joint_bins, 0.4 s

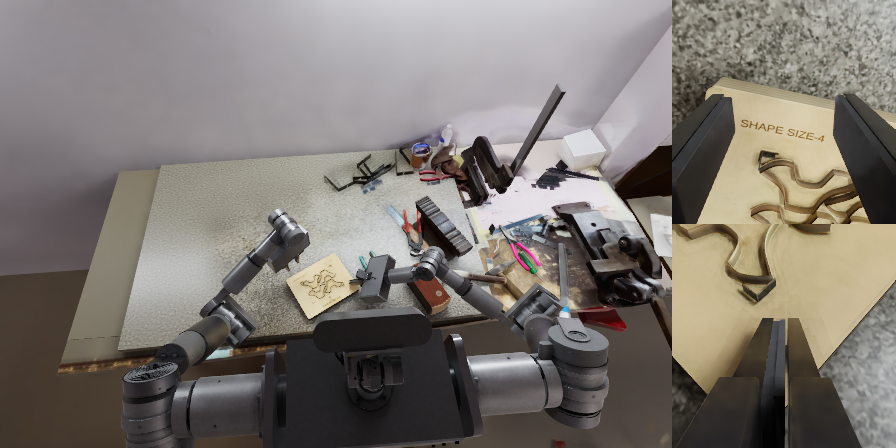R joints 136 -70 -144 -89 63 60 -22, 417 -22 37, 24 68 -70, 94 -34 -1, 0. L joints -123 -95 138 -92 -23 116 -96, 483 185 79, 0 -1 -100, 65 -76 1, 36. Camera -95 45 1246, 53 -2 -85, -7 -100 -2

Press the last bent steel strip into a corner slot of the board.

128 128 128 128 128 128 128 0 99 141 123 187 107 87 127 112
